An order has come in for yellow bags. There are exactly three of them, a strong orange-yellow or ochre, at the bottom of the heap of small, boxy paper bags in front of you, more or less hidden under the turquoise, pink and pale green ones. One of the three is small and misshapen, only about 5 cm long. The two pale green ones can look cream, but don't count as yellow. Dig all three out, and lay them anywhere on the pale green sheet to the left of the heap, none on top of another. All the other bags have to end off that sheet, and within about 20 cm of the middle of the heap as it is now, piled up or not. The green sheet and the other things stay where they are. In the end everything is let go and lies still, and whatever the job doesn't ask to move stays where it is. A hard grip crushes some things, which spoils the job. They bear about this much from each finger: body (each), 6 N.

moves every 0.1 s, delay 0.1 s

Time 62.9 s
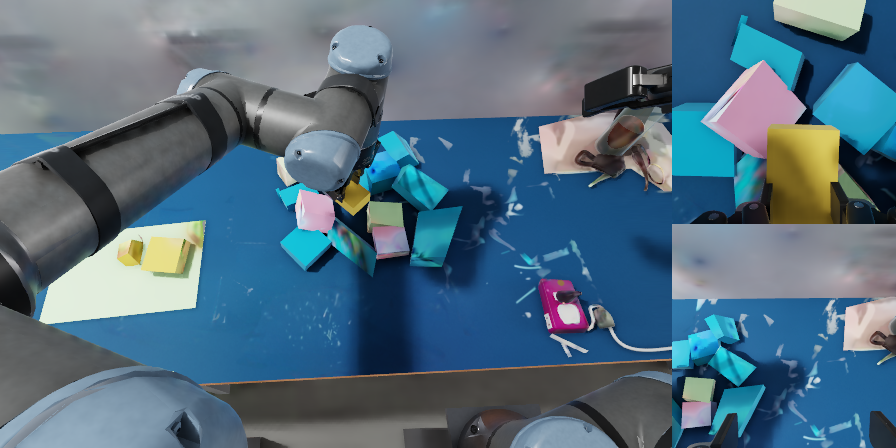C564 R583589332500587549600498504088 L507662348498600501567501574040

hold
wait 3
L495502501
L481502505
L459504511
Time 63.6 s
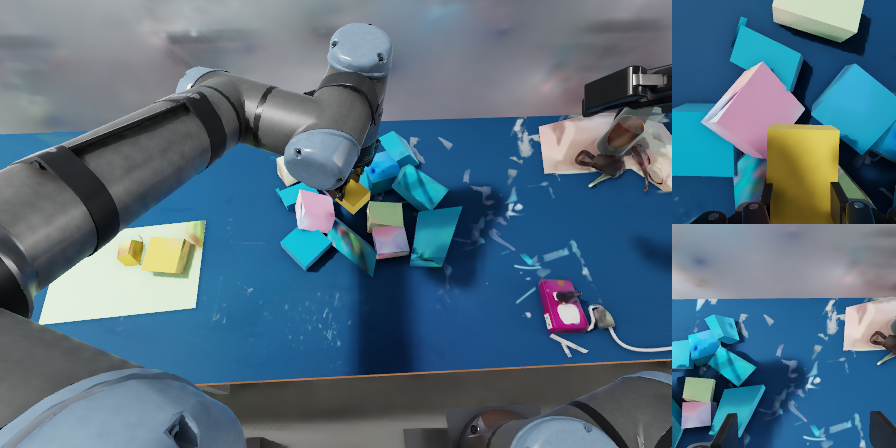C564 R583589332500587549600498504088 L506662349498600502567500574040

L432505516
L404506518
L379508516
L400507511
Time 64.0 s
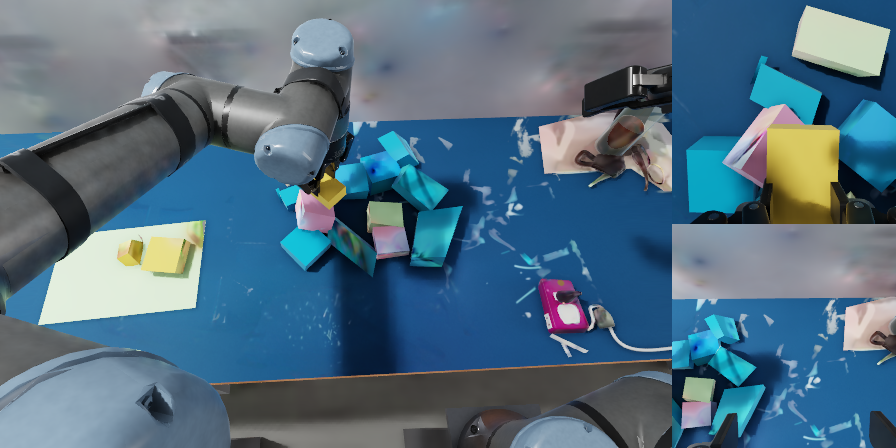C564 R583589332500587549600498504088 L492663352498600502567500574040

L385509505501499499490
L373511495
L396509493
L382511483
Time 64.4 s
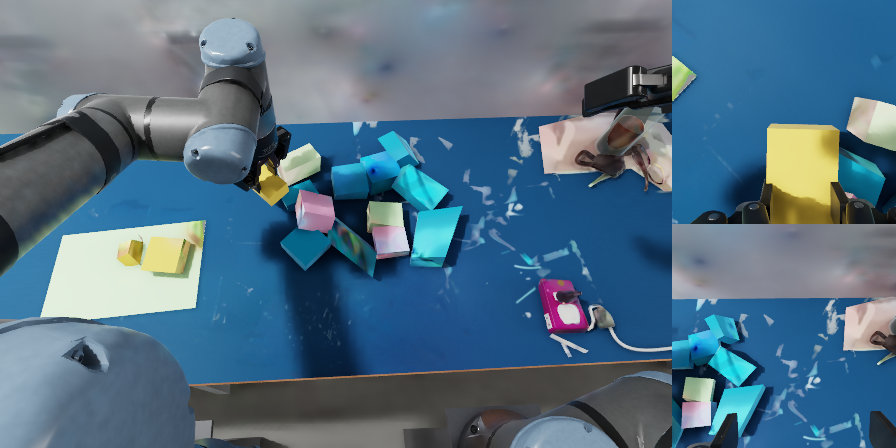C564 R583589332500587549600498504088 L464665354498600502567500574040

L374513471
L399511474
L390514462
L388516451501500501490
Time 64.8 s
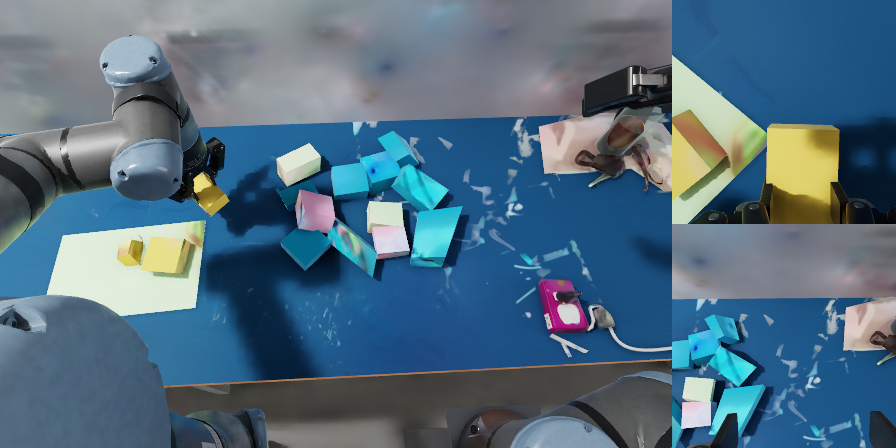C564 R583589332500587549600498504088 L436667350498600503566499575040

L384518438
L410514448
L416515442
L425515439501500501490
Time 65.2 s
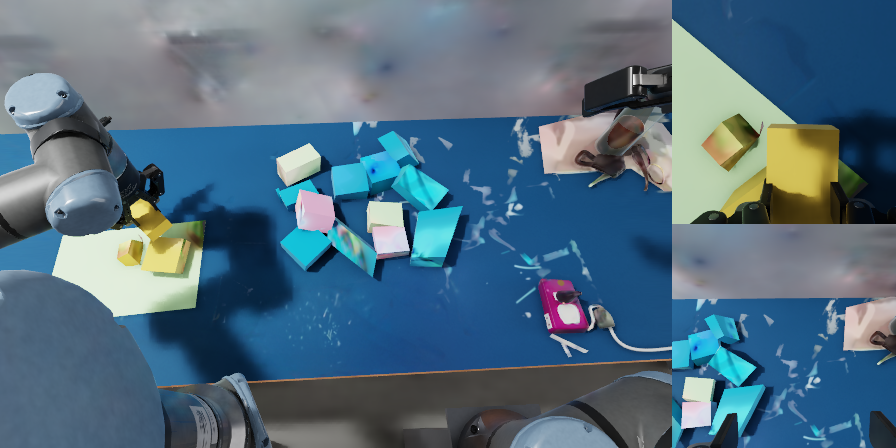C564 R583589332500587549600498504088 L410671337498600503566499575040

L430516436
L438516437
L451514445
L466511458
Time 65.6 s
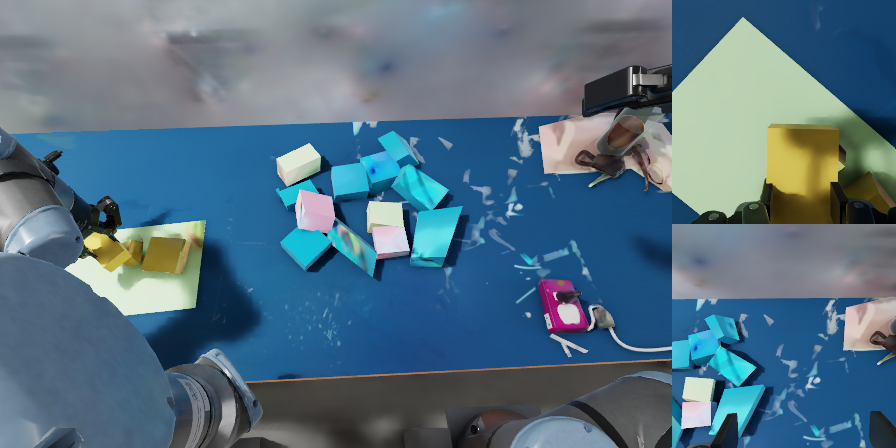C564 R583589332500587549600498504088 L393674323497600504566499575040

L479507472
L489504484
L495502492
L498501496
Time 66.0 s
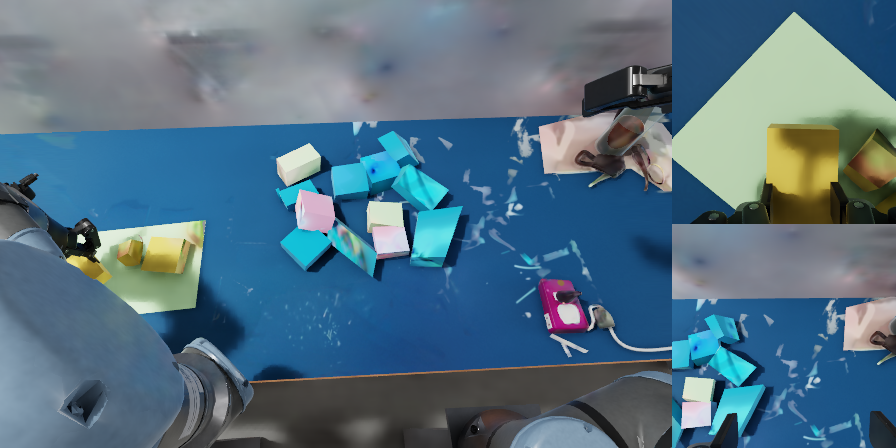C564 R583589332500587549600498504088 L386676315497600504566499575040

L500501498
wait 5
L500506500
L500512500
L500518500
